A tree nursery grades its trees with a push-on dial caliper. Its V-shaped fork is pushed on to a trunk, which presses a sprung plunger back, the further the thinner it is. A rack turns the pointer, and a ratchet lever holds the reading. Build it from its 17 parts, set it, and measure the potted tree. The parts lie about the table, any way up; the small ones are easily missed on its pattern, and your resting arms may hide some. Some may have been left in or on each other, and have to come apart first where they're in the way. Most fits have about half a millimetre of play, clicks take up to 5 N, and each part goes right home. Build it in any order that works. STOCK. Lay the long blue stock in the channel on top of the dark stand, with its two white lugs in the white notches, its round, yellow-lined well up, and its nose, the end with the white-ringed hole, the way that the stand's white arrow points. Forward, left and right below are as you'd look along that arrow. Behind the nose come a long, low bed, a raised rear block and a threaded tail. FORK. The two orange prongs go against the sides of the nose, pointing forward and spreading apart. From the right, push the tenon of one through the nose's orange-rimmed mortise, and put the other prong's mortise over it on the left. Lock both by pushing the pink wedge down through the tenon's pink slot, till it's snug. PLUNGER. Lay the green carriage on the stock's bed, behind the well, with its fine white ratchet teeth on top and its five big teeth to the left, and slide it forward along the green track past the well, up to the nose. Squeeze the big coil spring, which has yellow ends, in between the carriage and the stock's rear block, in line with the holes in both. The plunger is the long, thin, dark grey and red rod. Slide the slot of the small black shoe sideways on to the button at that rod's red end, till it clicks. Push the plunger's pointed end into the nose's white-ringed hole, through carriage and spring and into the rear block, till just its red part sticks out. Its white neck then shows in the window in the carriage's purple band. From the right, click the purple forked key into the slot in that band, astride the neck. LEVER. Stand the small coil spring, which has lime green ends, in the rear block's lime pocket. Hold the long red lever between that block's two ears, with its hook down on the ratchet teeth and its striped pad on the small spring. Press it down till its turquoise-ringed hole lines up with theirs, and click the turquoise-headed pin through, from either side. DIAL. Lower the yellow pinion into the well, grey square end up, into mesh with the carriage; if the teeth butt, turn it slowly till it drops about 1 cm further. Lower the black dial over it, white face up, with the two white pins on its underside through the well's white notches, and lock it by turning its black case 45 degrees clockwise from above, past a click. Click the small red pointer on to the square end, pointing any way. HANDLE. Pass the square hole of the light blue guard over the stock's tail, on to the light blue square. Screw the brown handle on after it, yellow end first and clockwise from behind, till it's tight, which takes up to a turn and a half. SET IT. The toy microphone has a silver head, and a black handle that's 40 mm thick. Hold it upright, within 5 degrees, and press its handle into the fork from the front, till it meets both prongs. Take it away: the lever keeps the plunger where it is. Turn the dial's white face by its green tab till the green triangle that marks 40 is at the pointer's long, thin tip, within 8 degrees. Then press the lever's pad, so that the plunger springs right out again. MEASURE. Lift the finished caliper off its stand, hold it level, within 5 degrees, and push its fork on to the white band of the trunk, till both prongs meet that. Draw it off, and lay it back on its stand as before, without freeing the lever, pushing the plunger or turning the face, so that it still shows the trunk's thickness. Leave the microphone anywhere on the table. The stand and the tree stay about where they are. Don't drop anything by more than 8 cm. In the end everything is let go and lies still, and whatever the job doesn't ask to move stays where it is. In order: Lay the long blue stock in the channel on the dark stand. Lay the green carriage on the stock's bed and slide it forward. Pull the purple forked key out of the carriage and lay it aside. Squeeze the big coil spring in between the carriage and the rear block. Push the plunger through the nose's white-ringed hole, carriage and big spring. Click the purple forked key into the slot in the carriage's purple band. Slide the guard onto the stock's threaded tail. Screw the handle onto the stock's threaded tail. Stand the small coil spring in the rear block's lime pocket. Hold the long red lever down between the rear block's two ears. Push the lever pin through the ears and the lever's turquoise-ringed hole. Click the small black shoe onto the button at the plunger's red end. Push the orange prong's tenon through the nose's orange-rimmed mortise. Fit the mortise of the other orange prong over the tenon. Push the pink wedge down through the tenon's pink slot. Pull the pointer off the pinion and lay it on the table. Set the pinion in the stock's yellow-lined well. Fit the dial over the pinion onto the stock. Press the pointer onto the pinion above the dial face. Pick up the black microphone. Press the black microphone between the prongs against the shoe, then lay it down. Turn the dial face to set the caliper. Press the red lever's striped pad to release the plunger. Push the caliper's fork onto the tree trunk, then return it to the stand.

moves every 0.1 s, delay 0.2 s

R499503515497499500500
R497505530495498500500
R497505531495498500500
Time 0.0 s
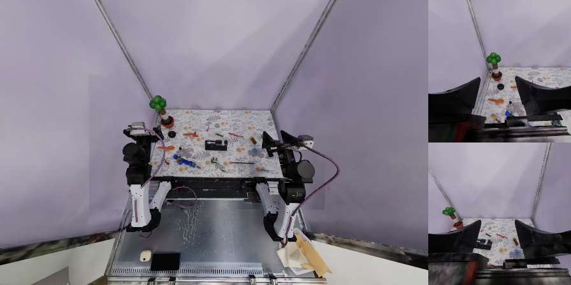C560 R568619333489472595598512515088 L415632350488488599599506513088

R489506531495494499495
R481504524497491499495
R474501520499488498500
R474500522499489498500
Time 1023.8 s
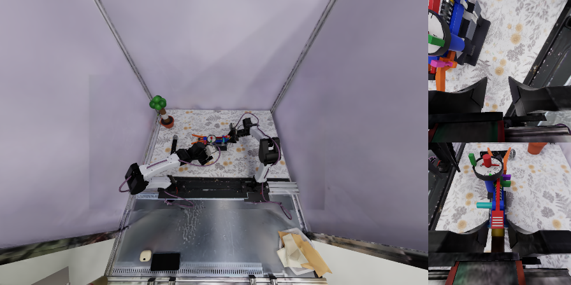C560 R523714379407536498498501600046 L488713340558573536544509411053

hold
R499501500
R499502500501500502490
R499505500
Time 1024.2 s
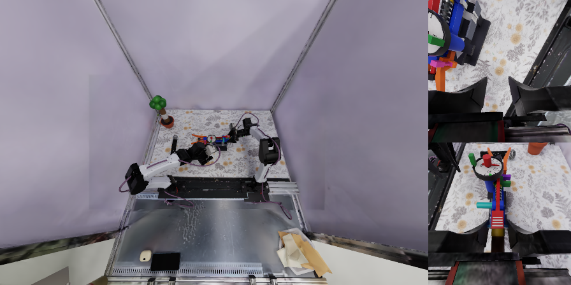C560 R523714379407536497498501600046 L488713340558573536544509411053

R499507499500500503490
R499511497
R500514495497500502490
R501516494496501502490
R501514495496501501490
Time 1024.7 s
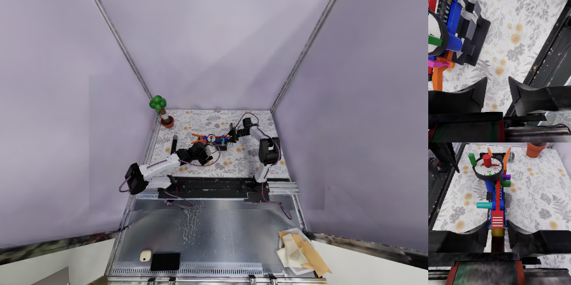C560 R522713379406534498497498600046 L488713340558573536544509411053

R501513495497501501490
R501511496497501501490
R501510496496501501490
R501510495496501501490
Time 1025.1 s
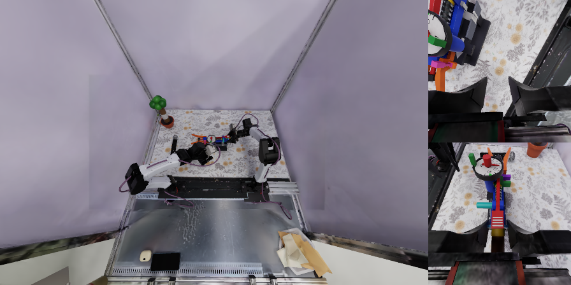C560 R522715379406534498497498600046 L488713340558573536544509411053

R501508496496501500490
R501506497497501500490
R500502499
hold
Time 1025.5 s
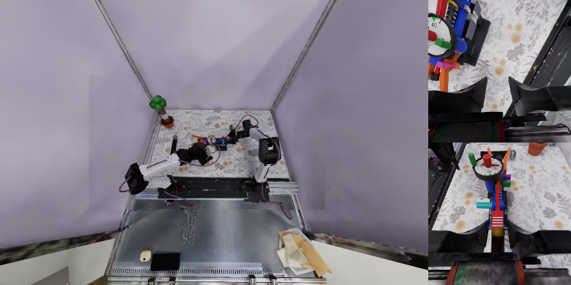C560 R522717378406534498498500600046 L488713340558573536544509411053

hold
hold
hold
hold
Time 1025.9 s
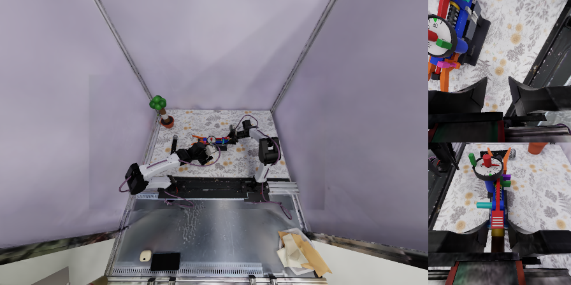C560 R522717378406534498498501600046 L488713340558573536544509411053

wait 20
R501500500
R501501501500500501490
R501502501
R500504500
R500505500
R500507501
R500507502
R499508503
R500511503
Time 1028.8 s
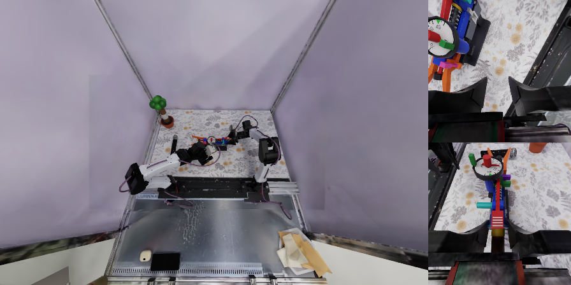C560 R522718377406534497498503600046 L488713340558573536544509411053

R500512503
R499510503
R500510503
R500509503
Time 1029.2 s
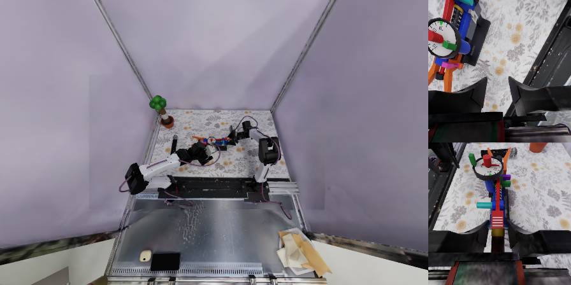C560 R522719377406533497498502600046 L488713340558573536544509411053

R500509503
R500509503
R500509503
R500509503
R500509503
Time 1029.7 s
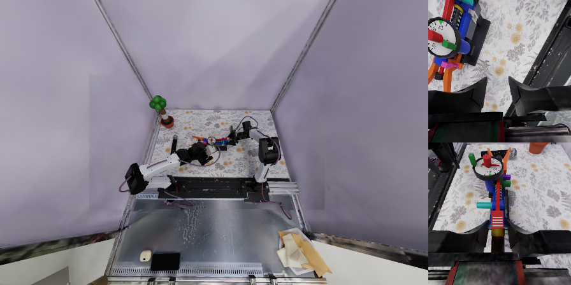C560 R523719377405532497498502600046 L488713340558573536544509411053

R501508503
R501508503501500497490
R501507503501500497490
R501507503501500497490
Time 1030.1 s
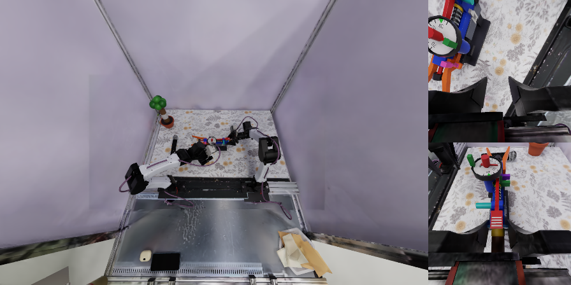C560 R523719377405530497498503600046 L488713340558573536544509411053

R500506503501500496490
R500506502501501496490
R500506502501501496490
R500506502501501496490
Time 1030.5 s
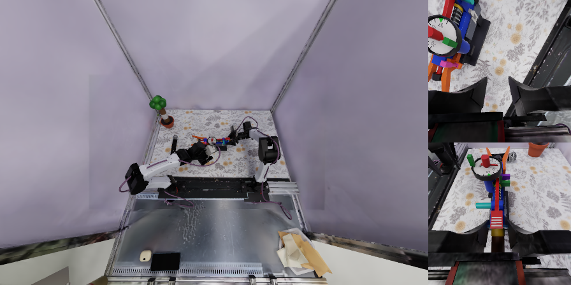C560 R523719377404529497498502600046 L488713340558573536544509411053

R500506502501501496490
R501506502501501496490
R501506502501501496490
R500506502501501496490
R501505502500501496490
R501504502499502495490
R502502503498502495490
R502500503498502495490
R502500503498502495490
R502500503498501495490
R502501504498501495490
R502501504498501495490
R502502504499500495490
R502503505500500495490
R502504505500501495490
R502504506501501495490
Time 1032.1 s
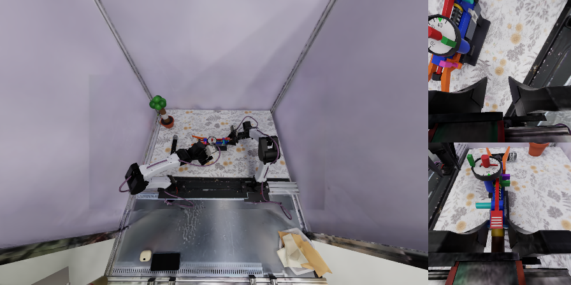C560 R523719377404529496497504600046 L488713340558573536544509411053

R501504506502502495490
R501505506502502495490
R501505506502503495490
R501505505502504495490
R501506505502504495490
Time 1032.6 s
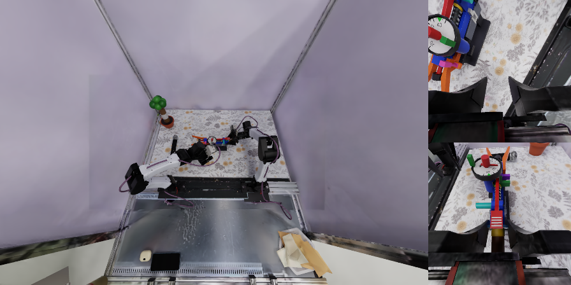C560 R523719377404529496497505600046 L488713340558573536544509411053

R501507503502504495490
R501507502502504495490
R502508500502504495490
R502509500501503495490
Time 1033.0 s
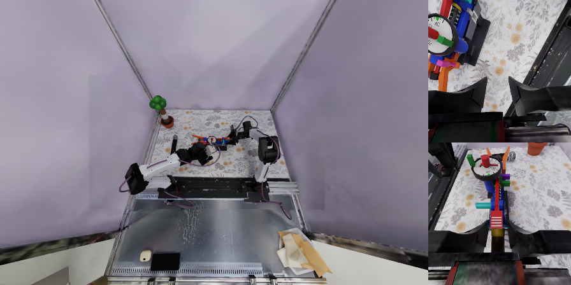C560 R523719378404529498499505600046 L488713340558573536544509411053

R503509500500502495490
R503510501500501494490
R503510502500500494490
R503510502500500494490
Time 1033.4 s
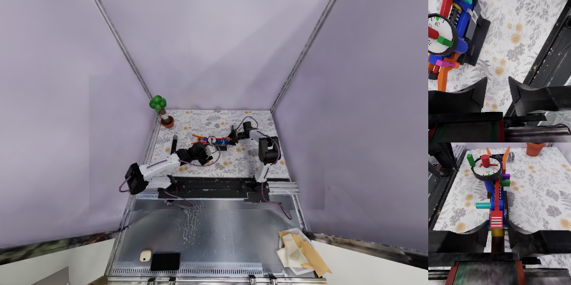C560 R523719378404528499500504600046 L488713340558573536544509411053

R503510502500500494490
R503510502500501495490
R503510502500501495490
R503510502500501495490
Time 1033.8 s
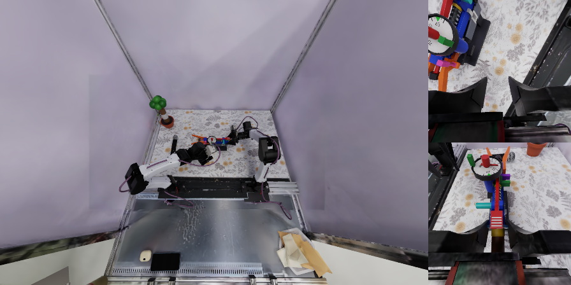C560 R523719378404529498499504600046 L488713340558573536544509411053

R503510502500501495490
R503509502500501495490
R503509502500501495490
R503510502499501495490
